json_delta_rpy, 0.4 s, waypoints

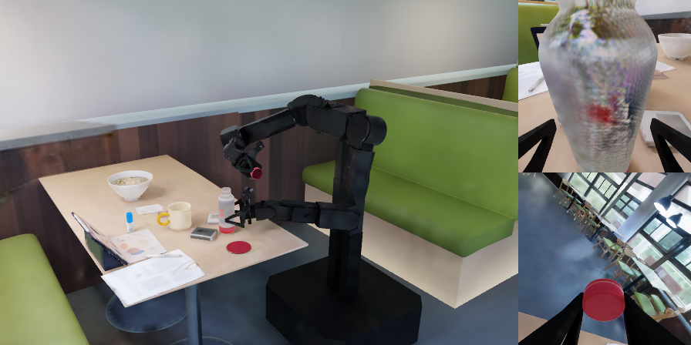R 588 132 290, 11 99 -4, 76 -6 65, 40. L 630 -12 73, 87 -47 -12, -48 -88 -1, 98. Base. Camera 1419 1516 879, -49 -80 -34, -85 52 0

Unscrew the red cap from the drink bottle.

{"right": {"position": {"x": 0.5, "y": -1.0, "z": -0.3}, "grip": 0.26}, "left": {"position": {"x": -20.7, "y": 10.9, "z": 3.9}, "rotation": {"roll": 0.2, "pitch": 0.0, "yaw": -0.3}, "grip": 1.00}}
